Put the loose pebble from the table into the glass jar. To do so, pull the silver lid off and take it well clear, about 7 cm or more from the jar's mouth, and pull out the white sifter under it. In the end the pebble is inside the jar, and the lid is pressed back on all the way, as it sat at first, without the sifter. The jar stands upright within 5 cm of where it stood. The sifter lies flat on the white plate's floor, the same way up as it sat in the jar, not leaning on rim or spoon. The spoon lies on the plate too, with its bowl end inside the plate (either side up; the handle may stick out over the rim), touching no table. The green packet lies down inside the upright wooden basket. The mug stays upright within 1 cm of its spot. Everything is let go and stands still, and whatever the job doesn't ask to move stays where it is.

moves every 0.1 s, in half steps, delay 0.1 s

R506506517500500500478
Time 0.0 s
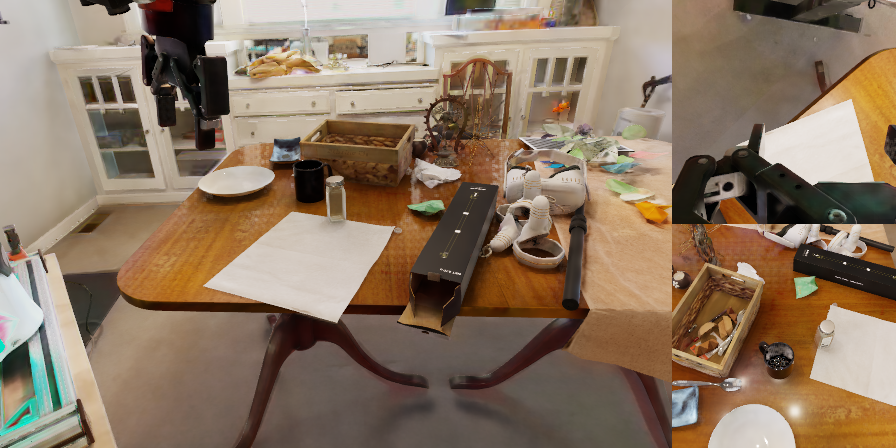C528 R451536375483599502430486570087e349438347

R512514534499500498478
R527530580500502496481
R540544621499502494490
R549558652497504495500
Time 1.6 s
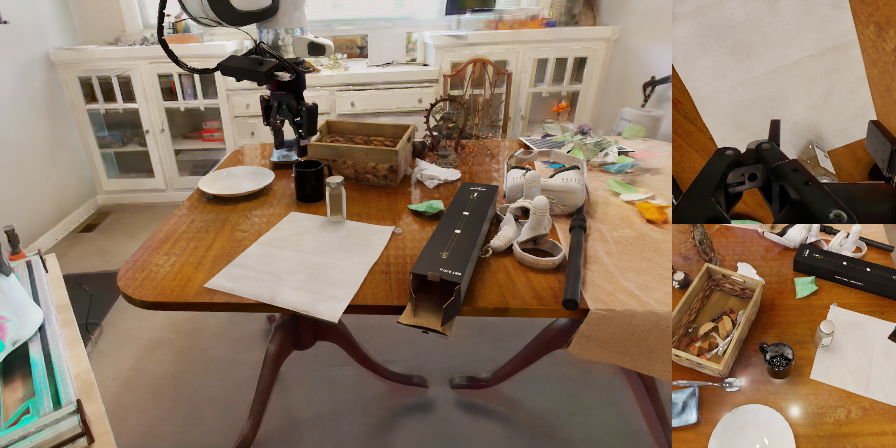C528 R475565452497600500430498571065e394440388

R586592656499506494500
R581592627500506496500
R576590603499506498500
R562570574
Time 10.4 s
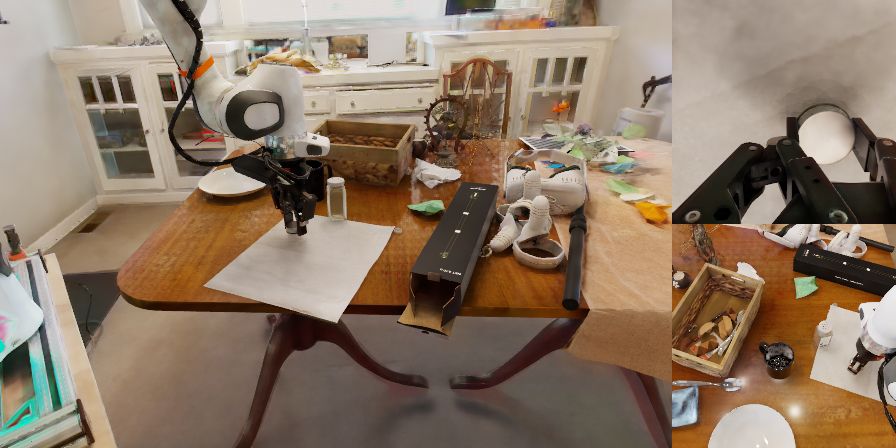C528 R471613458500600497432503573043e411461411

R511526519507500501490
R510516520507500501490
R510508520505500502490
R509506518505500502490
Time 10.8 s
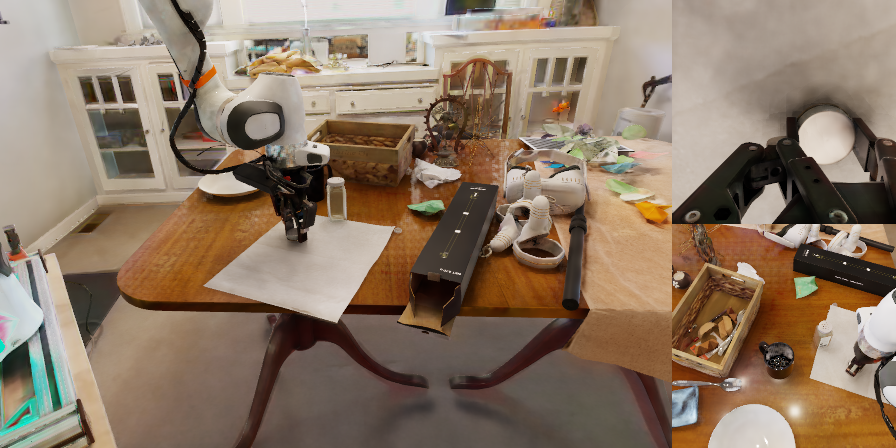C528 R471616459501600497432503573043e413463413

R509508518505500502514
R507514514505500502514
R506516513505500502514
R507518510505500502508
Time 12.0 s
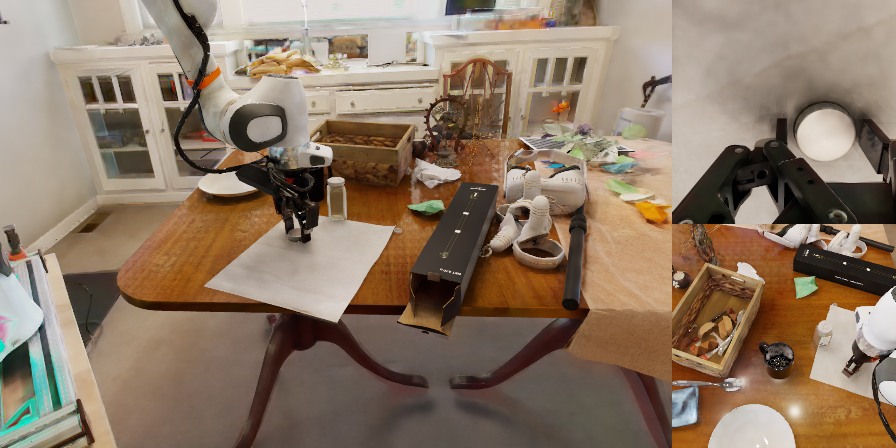C528 R472617460500600499432500574056e414464413

R503512505
R503512505
R503512505
R503512505
R503512505
R503512505
R503512505
R503512505
R503494505
R503476505
R503436505
R501396502
R495358498
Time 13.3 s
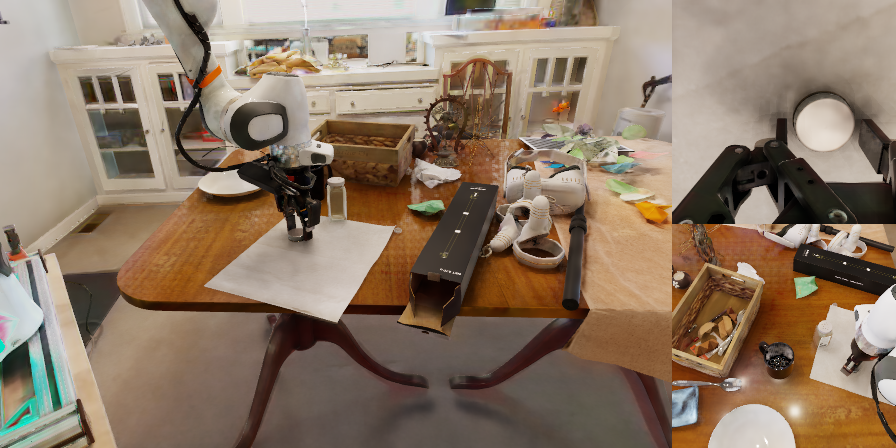C528 R474615462501600501432500574056e413463412

R489332490
R492324488
R497330488494500501500
R518362509492500502494
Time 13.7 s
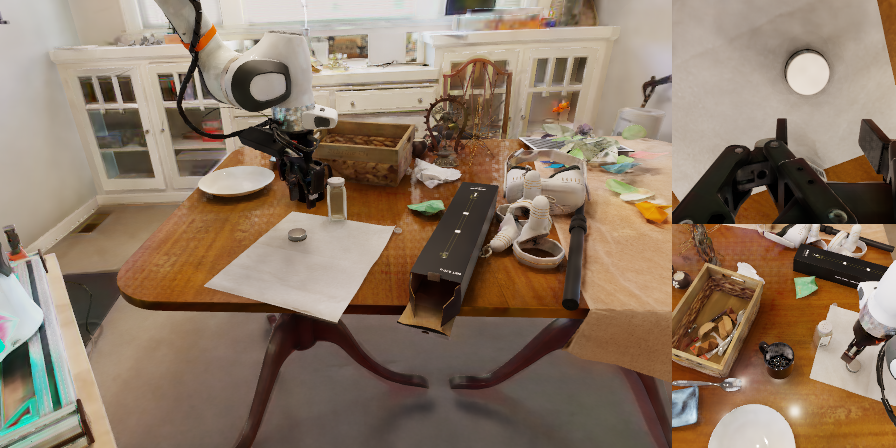C528 R476596465500600503432498574056e408455406

R542394531492500502494
R569438556491502500500
R590474572491502500500
R588508569491502500500
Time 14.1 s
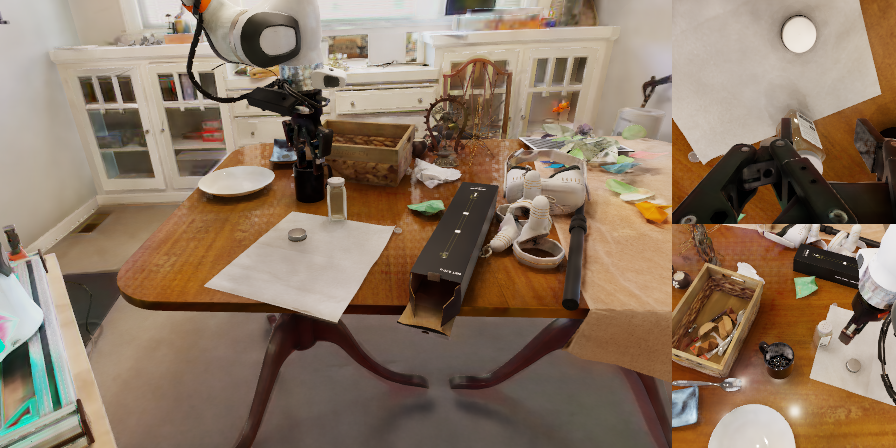C528 R484579473500600504431497573050e407453404

R583530562489504501500
R558538539489504501500
R538534519491504500500
R522518505491504500500
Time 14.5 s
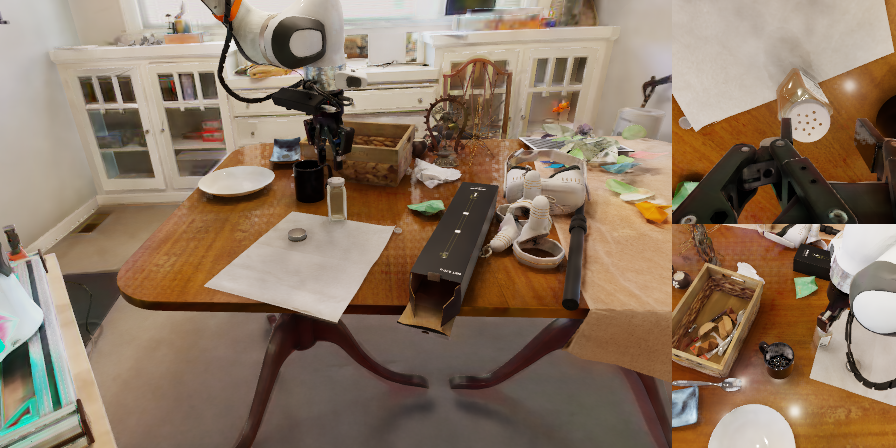C528 R493584481500600503431498572050e412461410

R512500497493504499500
R505488493493506499500
R502482490493506499500
R501482488493506499500
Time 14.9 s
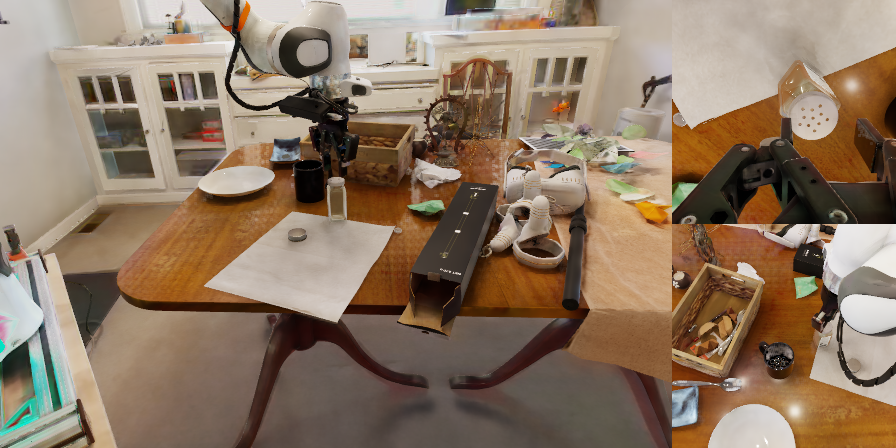C528 R495587483500600503431498572050e415465412

R500482487494506501500
R498484487493504499500
R497488490
R495490494
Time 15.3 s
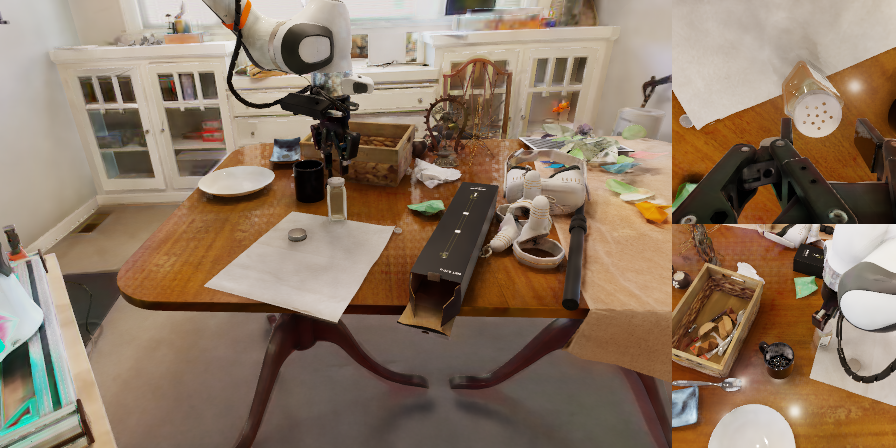C528 R495586482500600501432499574050e415465412

R494492496
R495494498
R496498495
R496500495
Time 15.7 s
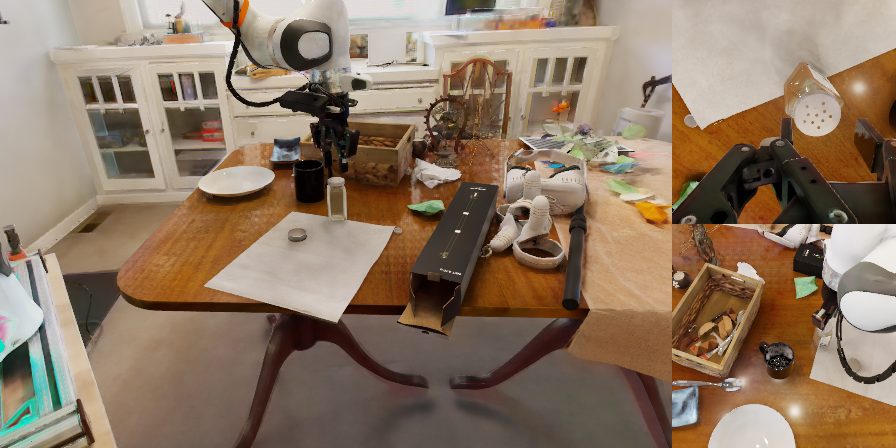C528 R495585482500600499433501574050e414464413

R496502495
R496502495
R496502497
hold
hold
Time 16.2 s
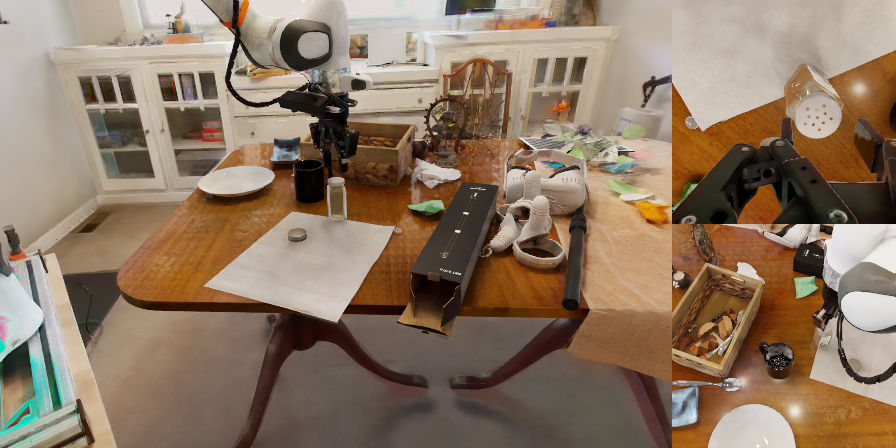C528 R495585481500600499433501574050e414464413

hold
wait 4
R501514502
R501526502
R502532504502498499494
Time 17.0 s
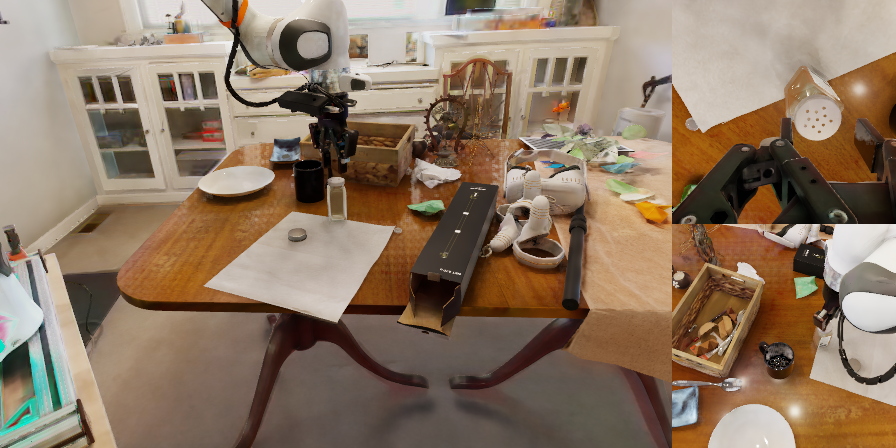C528 R494585481500600499433501574050e414464412

R504534505502498499494
R505532506
R506532508
R507526510
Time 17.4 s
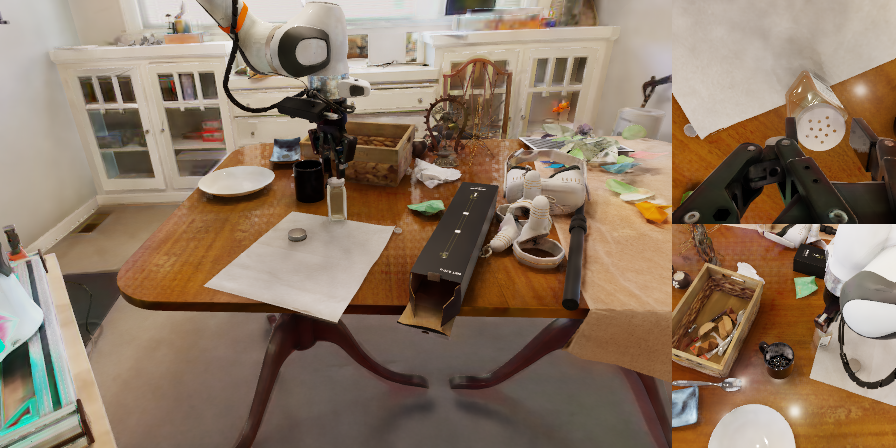C528 R494588480500600499433501574044e414464413

R507520510
R505514511
R505512511
R505512511
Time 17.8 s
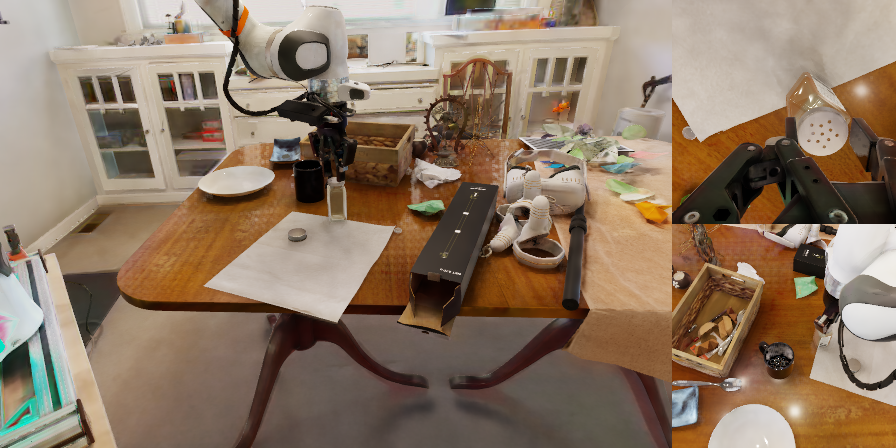C528 R494589480500600499433501574044e414465413

R507512510
R507512510
R506508508
R506504508
R506500508
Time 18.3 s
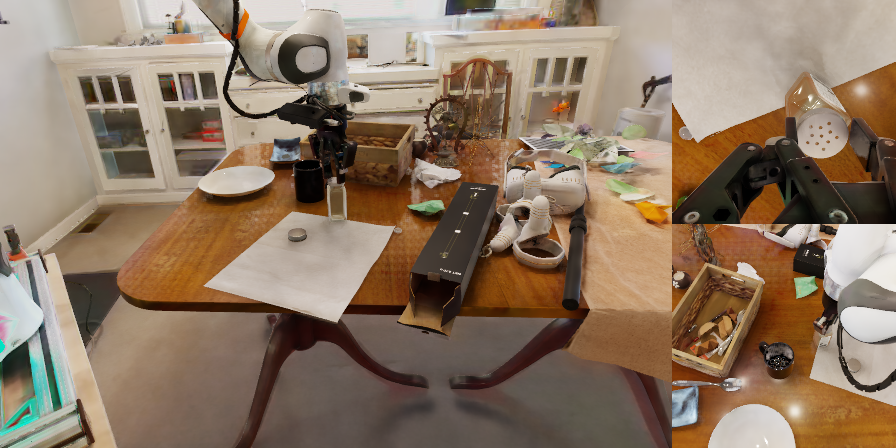C528 R494591481501600499432501574044e415466414

R505498506
R504498503
hold
hold
